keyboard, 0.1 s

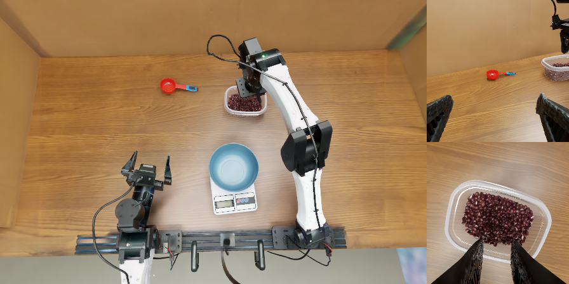R 116 774 462, -4 98 22, 97 -1 25, 28. L -193 717 208, 12 7 99, 98 15 -13, 91. Camera 903, -1 94 34, 100 1 0

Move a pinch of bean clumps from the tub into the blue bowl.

R> a1 f7 w2 k1 q5 l1 x1
